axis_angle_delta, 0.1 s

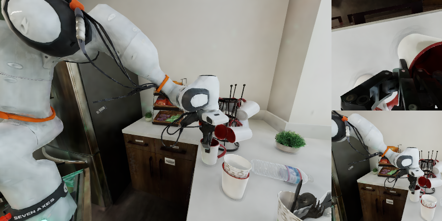R 612 -225 114, 7 -1 -100, 93 37 6, 6. Camera 194 -479 446, 56 79 -26, 81 -59 -5

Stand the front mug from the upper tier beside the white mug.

position: 1.3 0.2 -2.0; rotation: 0.89 -0.11 -0.43 2.4; gripper: 0.0
